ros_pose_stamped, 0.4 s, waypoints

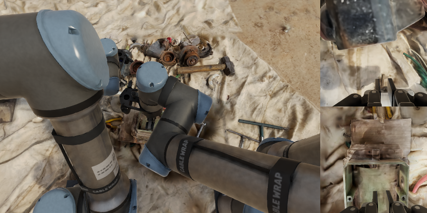R 304 39 158, -1 4 -100, 99 -13 -2, 15. L 531 238 9, 5 13 -99, -39 -91 -14, 15. Camera 72 0 853, 38 1 -93, 1 -100 -1
right_pose: {position: {x: 0.3037, y: 0.0389, z: 0.1580}, orientation: {x: -0.752, y: -0.659, z: -0.008, w: 0.019}}
right_gripper: {position: 0.0152}
left_pose: {position: {x: 0.5306, y: 0.2383, z: 0.0093}, orientation: {x: -0.978, y: 0.199, z: -0.013, w: 0.067}}
left_gripper: {position: 0.0150}

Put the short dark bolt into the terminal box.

right_pose: {position: {x: 0.3047, y: 0.0392, z: 0.1587}, orientation: {x: -0.752, y: -0.659, z: -0.008, w: 0.019}}
right_gripper: {position: 0.0156}
left_pose: {position: {x: 0.5319, y: 0.2386, z: -0.0120}, orientation: {x: -0.969, y: 0.239, z: -0.016, w: 0.067}}
left_gripper: {position: 0.0050}
